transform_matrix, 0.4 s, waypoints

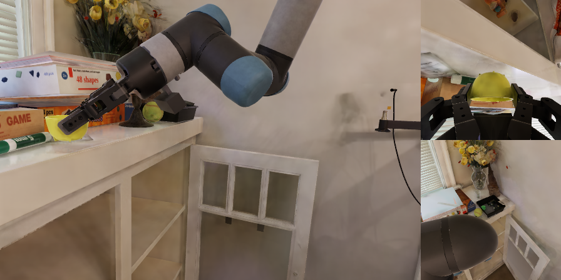R 663 -88 46, 72 33 -61, -41 91 1, 53. Camera 458 325 103, -2 -98 -18, -100 1 6
matrix: -0.558 -0.410 0.721 0.663 -0.246 0.912 0.329 -0.088 -0.792 0.007 -0.610 0.046; gripper: 0.053

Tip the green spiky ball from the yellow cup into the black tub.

matrix: -0.518 -0.427 0.741 0.666 -0.248 0.904 0.347 -0.090 -0.818 -0.004 -0.575 0.028; gripper: 0.013
